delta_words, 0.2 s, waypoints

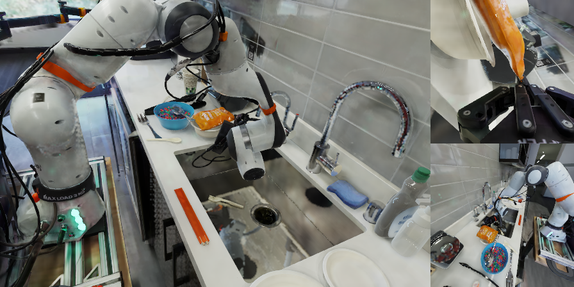R 123 523 986, -11 -5 99, 27 -96 -2, 3. Camera 609, 4 55 83, 100 -7 0

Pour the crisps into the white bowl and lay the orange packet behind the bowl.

R right 10 up 61 near 20 tipaway 5 cw 12 tipright 18 close 3
